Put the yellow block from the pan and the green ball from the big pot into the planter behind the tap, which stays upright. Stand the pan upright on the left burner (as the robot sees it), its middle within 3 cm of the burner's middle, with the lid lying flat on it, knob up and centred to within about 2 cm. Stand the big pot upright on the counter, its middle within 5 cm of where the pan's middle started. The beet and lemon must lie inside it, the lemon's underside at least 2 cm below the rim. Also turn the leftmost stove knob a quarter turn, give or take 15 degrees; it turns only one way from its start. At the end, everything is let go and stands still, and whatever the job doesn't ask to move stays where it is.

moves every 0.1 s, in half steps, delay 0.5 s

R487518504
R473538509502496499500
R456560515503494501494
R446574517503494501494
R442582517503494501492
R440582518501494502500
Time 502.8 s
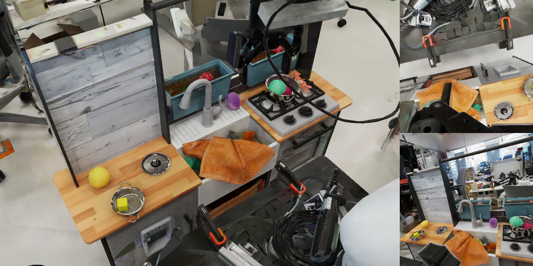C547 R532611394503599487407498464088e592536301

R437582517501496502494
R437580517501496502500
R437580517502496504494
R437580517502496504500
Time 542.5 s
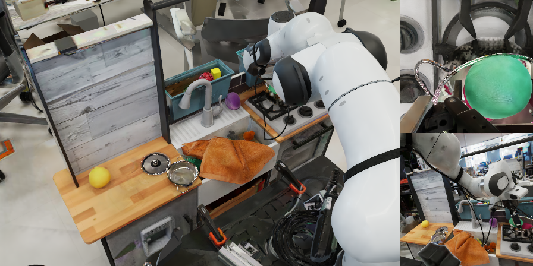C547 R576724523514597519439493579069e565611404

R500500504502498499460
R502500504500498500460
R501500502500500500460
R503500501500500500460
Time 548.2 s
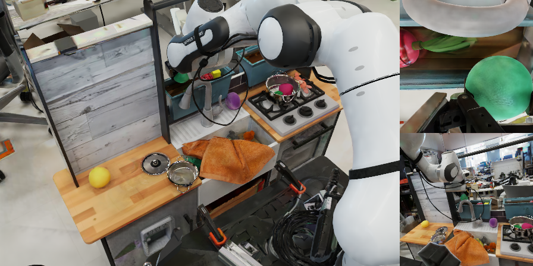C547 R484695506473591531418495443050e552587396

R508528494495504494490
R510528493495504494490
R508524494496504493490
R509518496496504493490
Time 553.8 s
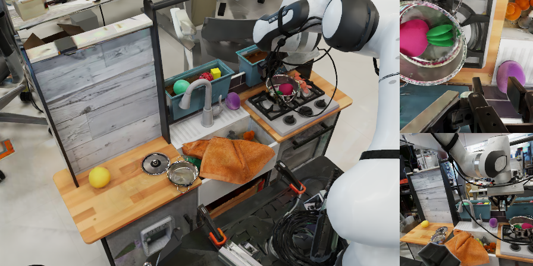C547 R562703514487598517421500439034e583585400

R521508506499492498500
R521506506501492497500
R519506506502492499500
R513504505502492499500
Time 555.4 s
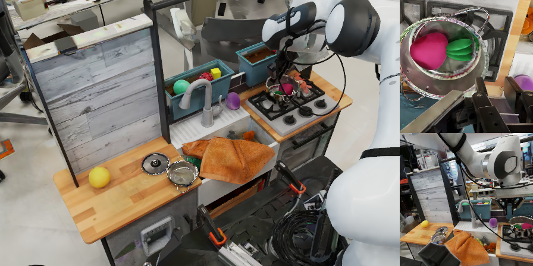C547 R570706516488598514423500436027e586589401

R494542510
R493562512
R489570514
R490564516
R493544517
R497532517
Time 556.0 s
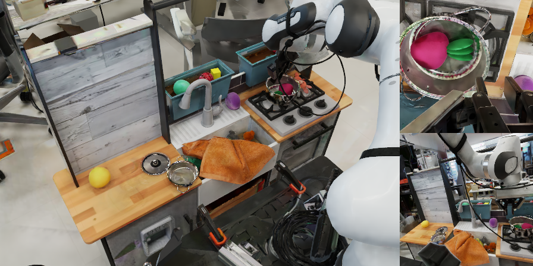C547 R570708516488598514424500435027e586591402

R498526514
R500522513
R501522511
R500520509
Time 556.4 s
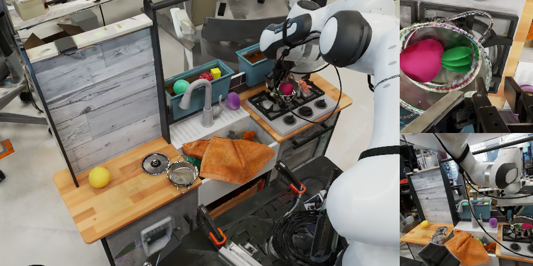C547 R568718516487598512424498435027e585598403

R501520506
R500520504
R500518504
R500512504
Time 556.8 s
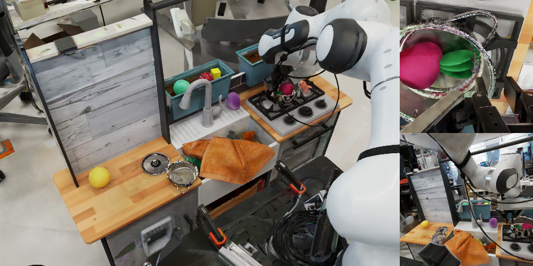C547 R568721516487598512424498435027e585602404

R501508506
R501502506
R502500508
R502500508
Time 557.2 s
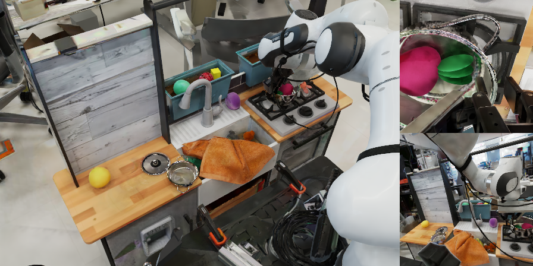C547 R568724516487598512424498435027e585604404

R501500506
R500502504504500498472
R499502503502500499472
R500502500500500500476
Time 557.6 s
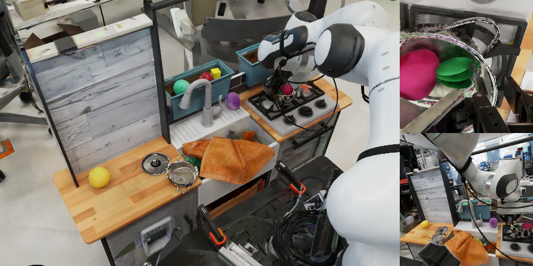C547 R568725516487598513424498435027e585604404

R501500497500502500486
R501500497500502500492
R501500497500502500492
R498500496498502501492
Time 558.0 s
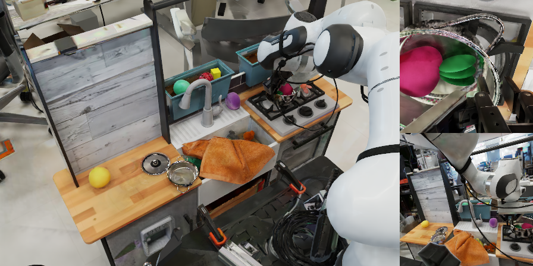C547 R568725517488598514424500435013e584604404

hold
hold
hold
hold
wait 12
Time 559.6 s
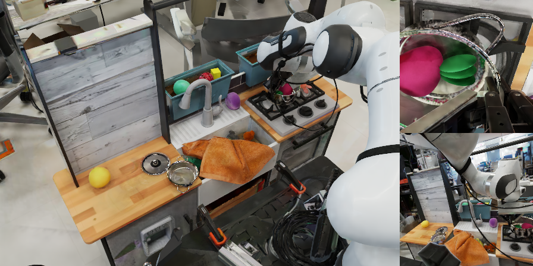C547 R568725517488598515423500436008e584604404

hold
R500486491
R501470484
R501438484
R503404488
R506374495
R509356496
R508350494
R506352490
R489364477
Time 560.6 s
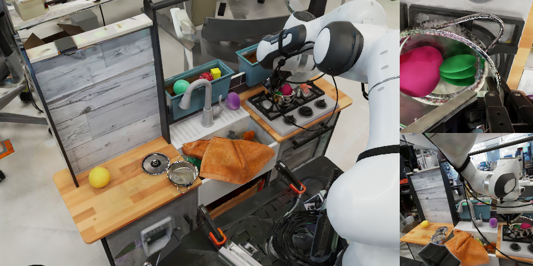C547 R567722515487598513423499436008e584600404

R474376466
R456404450504500500492
R444428440504502500492
R436456433
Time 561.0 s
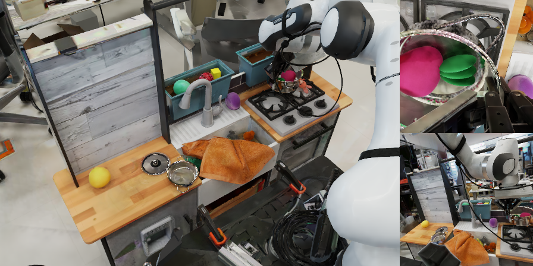C547 R567703515488598513423499436008e584587400

R431474436506504499492
R431484440509504500492
R432486442511504499492
R433486446511504499492
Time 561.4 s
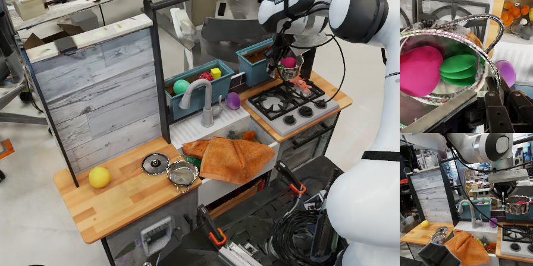C547 R562689510488599512423498436008e583575395

R436484447511504499492
R435482449511504499492
R436482451513504498492
R437482453513504498492
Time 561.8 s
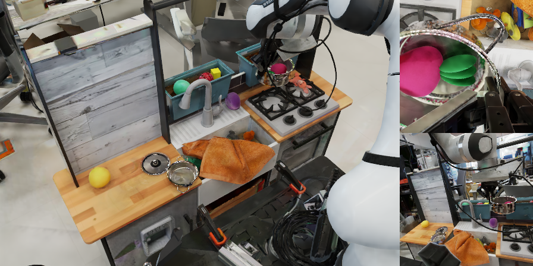C547 R549689497488599510421497438008e578567391

R435482454513502498492
R435482454513502498492
R436482456513502498492
R434484456513502498492
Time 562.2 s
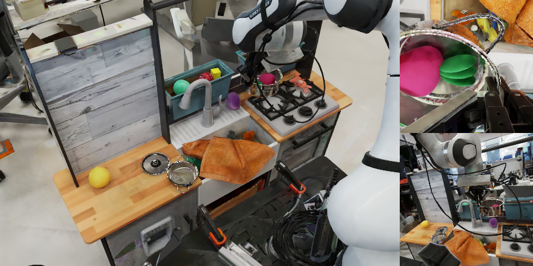C547 R539691488488599510420496440008e574563387

R433484459513502498492
R431484460513502498492
R430486461513500498492
R430488461513500500492
